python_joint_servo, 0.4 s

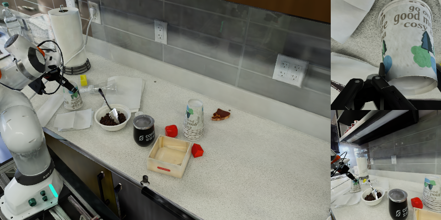R joints -14 -28 72 -162 -7 169 66, 327 312 101, 54 -2 -84, 2 100 -1, 63. Camera -181 -818 896, 55 56 -62, 71 -70 0
arm.servo_j([-0.250, -0.489, 1.249, -2.822, -0.124, 2.946, 1.147])
arm.gripper.move(0.063)

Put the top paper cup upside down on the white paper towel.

arm.servo_j([-0.257, -0.484, 1.252, -2.831, -0.126, 2.970, 1.145])
arm.gripper.move(0.089)
